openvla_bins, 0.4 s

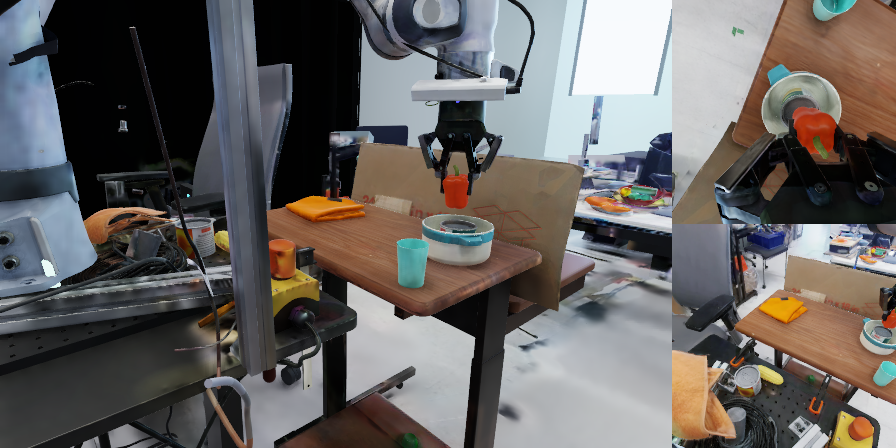R 210 -64 734, 1 96 28, -90 -11 42, 40. Camera 268, 0 -96 -28

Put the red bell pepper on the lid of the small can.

128 128 128 128 128 128 0
